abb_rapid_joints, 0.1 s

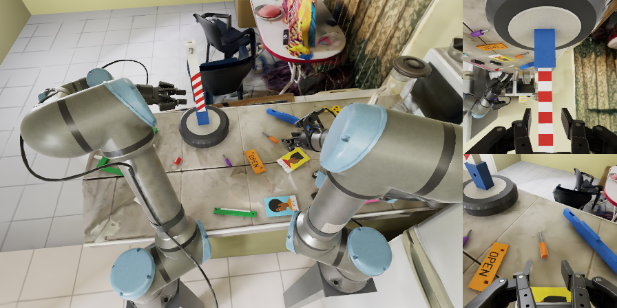R joints 64 -88 153 -184 -54 -48, 466 -210 105, 63 35 -69, 51 -86 3, 47. L joints -65 -119 -89 -119 25 -31, 624 185 214, 8 -96 -26, 100 9 0, 47. Camera -155 49 945, 56 -3 -83, -9 -100 -3
T_ROB_R: MoveAbsJ [64.0,-87.8,152.6,-183.7,-54.5,-48.0], vmax, fine, tool0;
T_ROB_R: g_MoveTo 46.7;
T_ROB_L: MoveAbsJ [-64.6,-118.7,-89.2,-118.8,25.0,-31.2], vmax, fine, tool0;
T_ROB_L: g_MoveTo 47.4;

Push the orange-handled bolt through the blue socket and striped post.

T_ROB_R: MoveAbsJ [65.5,-77.1,147.6,-183.9,-52.2,-54.1], vmax, fine, tool0;
T_ROB_R: g_MoveTo 46.8;
T_ROB_L: g_MoveTo 47.0;
